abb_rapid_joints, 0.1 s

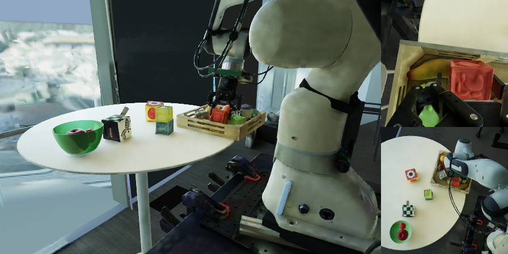R joints -41 28 -7 -114 24 119 20, 393 -338 64, -1 43 -90, 99 13 5, 73. Camera -82 476 325, 58 -75 -31, -79 -61 0
MoveAbsJ [-40.8,28.0,-7.1,-114.3,23.6,118.9,20.2], vmax, fine, tool0;
g_MoveTo 72.9;

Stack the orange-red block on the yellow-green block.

MoveAbsJ [-40.8,27.2,-7.1,-114.9,23.6,118.9,20.2], vmax, fine, tool0;
g_MoveTo 72.6;
